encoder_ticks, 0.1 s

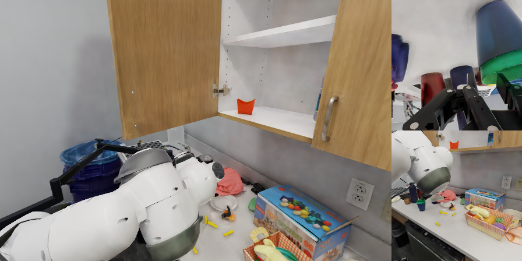R joints -23 63 62 -107 -2 151 -74, 518 471 103, -20 75 -63, -98 -11 18, 34. Camera 248 -382 700, 36 88 -30, 93 -37 0
1784,2760,2754,831,2029,3769,1209,34

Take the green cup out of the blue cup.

1789,2763,2752,838,2029,3768,1209,0
